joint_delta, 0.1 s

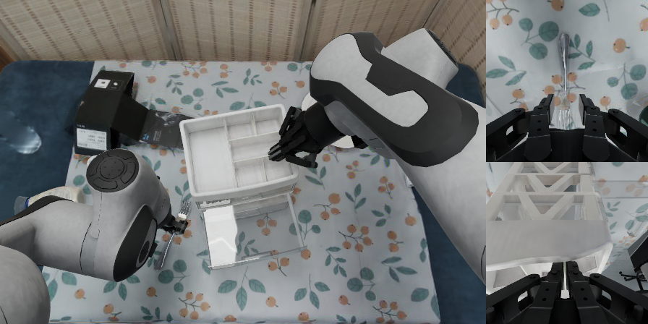R joints 15 7 -11 -125 45 119 12, 516 -82 230, -9 60 -79, -99 -17 -2, 3. L joints 7 1 -19 -153 1 155 145, 409 162 96, 1 0 -100, 39 92 0, 31. Camera 226 -13 864, 39 0 -92, -2 -100 -1

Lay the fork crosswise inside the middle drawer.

R500502499497493498506497 L502517500511498502508499
